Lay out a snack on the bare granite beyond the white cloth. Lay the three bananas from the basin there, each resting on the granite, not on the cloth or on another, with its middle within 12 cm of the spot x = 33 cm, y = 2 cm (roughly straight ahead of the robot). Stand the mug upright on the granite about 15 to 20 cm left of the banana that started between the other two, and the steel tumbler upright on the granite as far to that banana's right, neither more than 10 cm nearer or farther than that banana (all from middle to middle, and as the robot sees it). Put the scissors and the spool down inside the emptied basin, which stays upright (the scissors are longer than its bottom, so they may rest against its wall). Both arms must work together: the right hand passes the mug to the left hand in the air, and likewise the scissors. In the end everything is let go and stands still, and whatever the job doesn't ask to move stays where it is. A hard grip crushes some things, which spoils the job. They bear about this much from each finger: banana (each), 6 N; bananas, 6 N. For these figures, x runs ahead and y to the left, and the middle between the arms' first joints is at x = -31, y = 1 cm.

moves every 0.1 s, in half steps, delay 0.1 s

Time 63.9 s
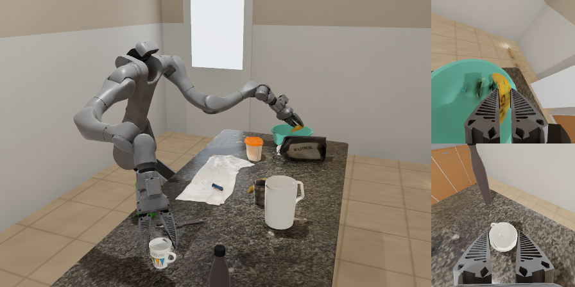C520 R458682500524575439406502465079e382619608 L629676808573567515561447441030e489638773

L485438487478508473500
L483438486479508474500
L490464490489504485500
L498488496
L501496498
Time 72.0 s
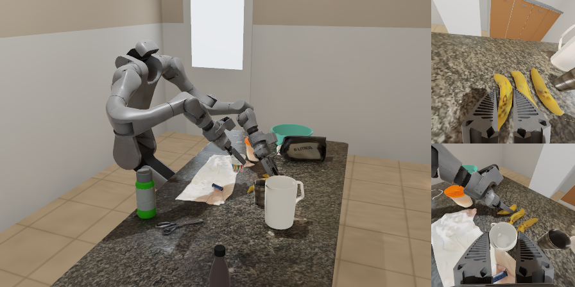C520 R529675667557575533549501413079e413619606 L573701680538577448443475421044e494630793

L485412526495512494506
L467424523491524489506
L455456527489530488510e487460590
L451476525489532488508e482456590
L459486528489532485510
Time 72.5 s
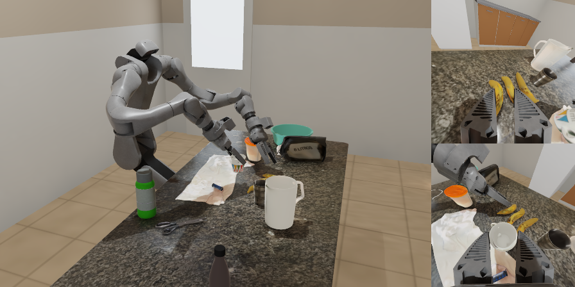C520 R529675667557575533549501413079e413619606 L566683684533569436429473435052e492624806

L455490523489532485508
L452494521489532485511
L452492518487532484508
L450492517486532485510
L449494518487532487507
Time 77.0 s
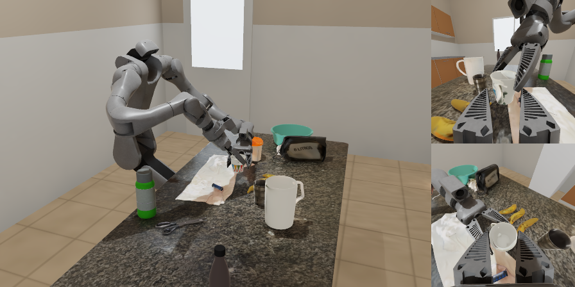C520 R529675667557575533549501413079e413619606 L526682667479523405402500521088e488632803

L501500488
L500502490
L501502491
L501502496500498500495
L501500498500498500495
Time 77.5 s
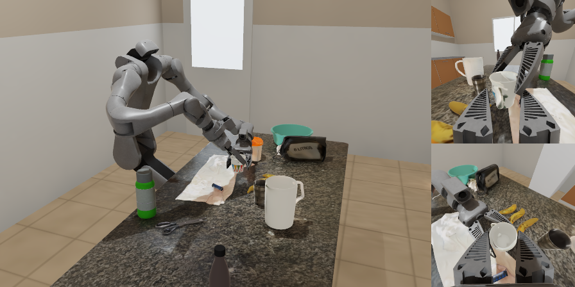C520 R529675667557575533549501413079e413619606 L525682664479523405402500521087e489632801

L499500502500500500492
L501502503502500501492
L501502503500500500492
L502498501500500500492
L500498500500500500492
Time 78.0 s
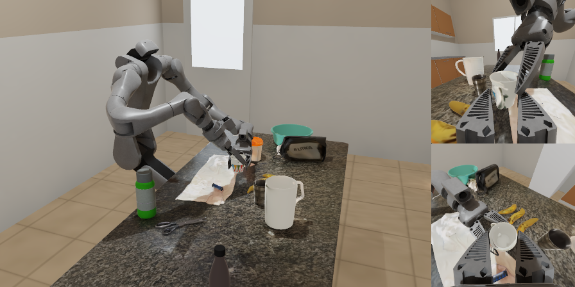C520 R529675667557575533549501413079e413619606 L525683664480523405402500521072e489632801

L500498500500500500492
L500498500500500500492
L500500500500500500492
L501500498500500500495
L501500498500500500495
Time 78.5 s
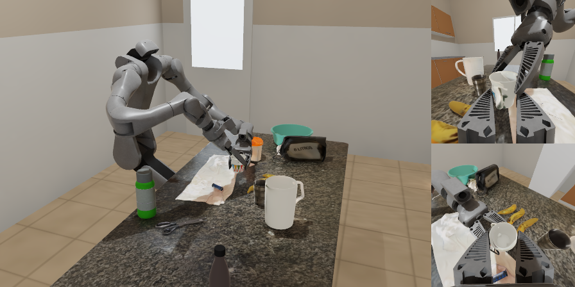C520 R529675667557575533549501413079e413619606 L525683664479524405402500521066e489632802

L500500500500500500506
hold
hold
hold
R498502499500500500527
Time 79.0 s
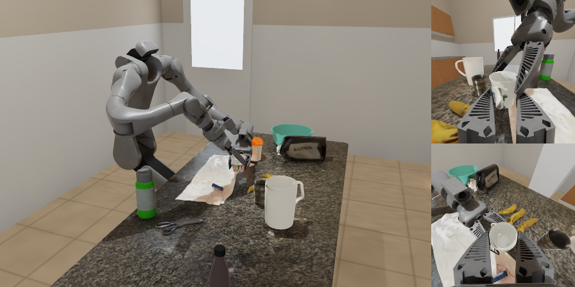C520 R529675667557575533549501413079e412619606 L525683664479524405402500521066e489632802

R498500499500500500527
R500500500500500500516
hold
hold
hold
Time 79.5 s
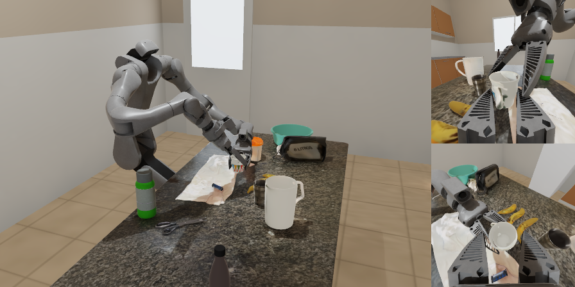C520 R529675667557576533549501413104e412617605 L525683664479524405402500521066e489632802

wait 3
R484478491
R466456482
R457454463
R452464457500502500500
R448482448500504500500
R446500441
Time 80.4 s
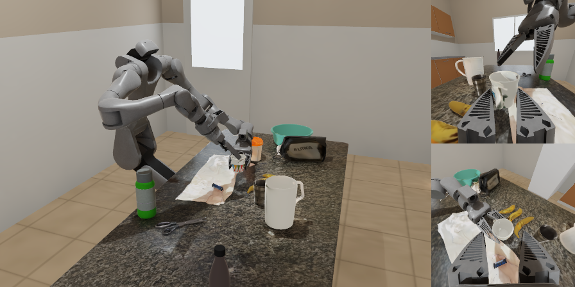C520 R520666662557575534549502413104e403609601 L525683664479524405402500521066e488632802

R446512437497506501500e410450501 L518486520500490500500
R453516431497506501500e421520523 L535470538500480500500
R432542437503506507495e423582542 L540476551502472501500
R414556427505508511495e415604553 L537490552501470503500
R409560414507510512494e408596556 L538504548501466503500
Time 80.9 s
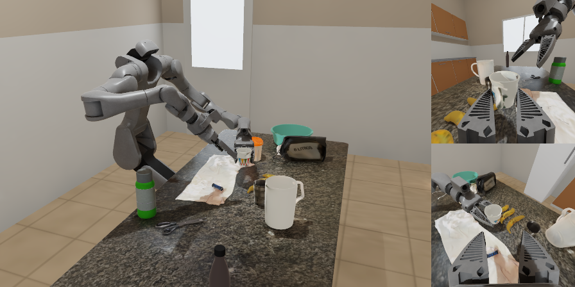C520 R515661650562572531548497413101e387604601 L534676671495523403400501505066e483630812

R413562411507512512500e411570553 L541512543501464503500
R428560436508510510500 L539518539501464503500
R455532442505506503500 L540518537501464503500
R463520441503504502500 L540518537501464503500
R466518440503504502500 L541516535501462503500e449522514
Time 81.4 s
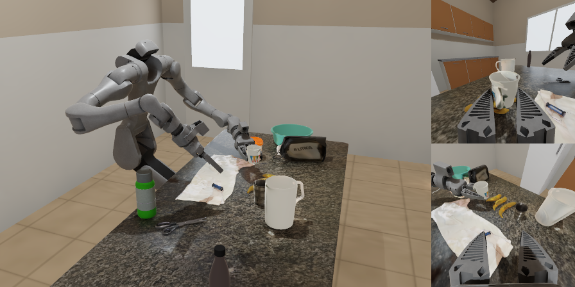C520 R501669630561574529543500410097e371616611 L547678680528523407404501472066e473631821

R462516442502504501495 L541516535501462503500e449528507
R457512442503504499495 L536518532501464503500
R452514446503504499495 L539516532499464502500
R453514444 L543510532499462502500
R453514444502504501500 L545510530499462502500
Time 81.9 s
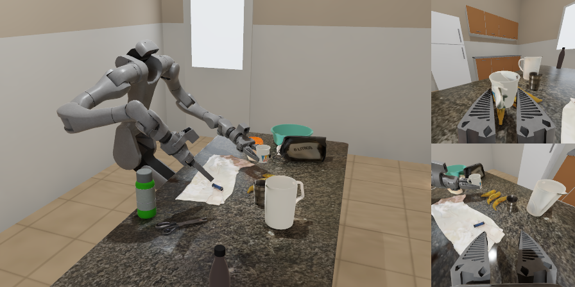C520 R491671615562573528540501408091e361617615 L560681690558523422420500441066e463636822

R455512442 L545508530499462502500
R455510442501504498500 L545510530499464502500
R455510442501506498500 L546510529499464502500
R452510443500506500495 L547518530498464499500e481542443
R453508441500504500495 L550522529498464499500e485542434
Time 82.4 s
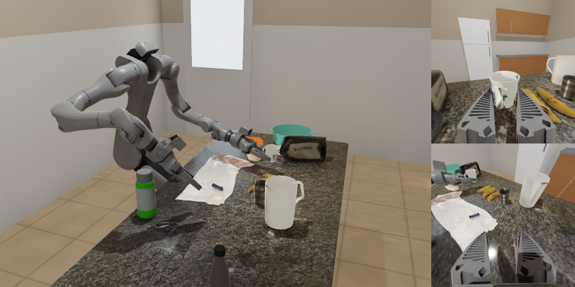C520 R480674601563573527537502407089e354617620 L573684699581524446444501417066e457645814

R455510442 L543538522497470501500
R455510442500504500500 L538546516497478501500
R456510441 L527550511497488501500
R456514441 L518550505
R452518446498500503495 L512542501
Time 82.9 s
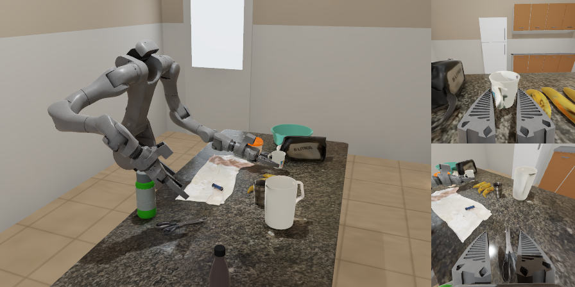C520 R469677587564573526535502406085e351616622 L582696704590524463462500408066e456651802

R451522452497500505495e488478497 L508532498
R454526464497498505494e487472494 L507520497
R458528476497496508500 L504512498
R465524484497498508500 L502506497
R482512490 L501504496
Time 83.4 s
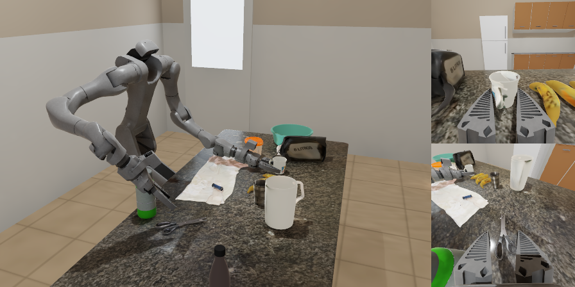C520 R457683578560576525536502407077e349612621 L584703705590524463462499407066e458652798

R488512492498498503500 L499504494500500500518
R487516491498496503500e499474487 L496504495500500500518
R486520495498496506500e499470487 L498502496500500500512
R486516495498496506500
R495508494
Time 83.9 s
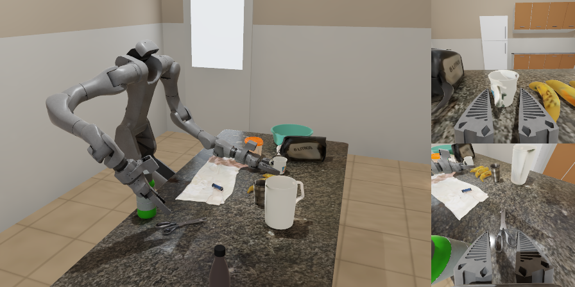C520 R453687576556579525538502407077e348609620 L584703705590524463462499407082e458652798

R495508497498498503500
R493510500e500482493
R492510497e501478491
R493508495498498503500
R498504496
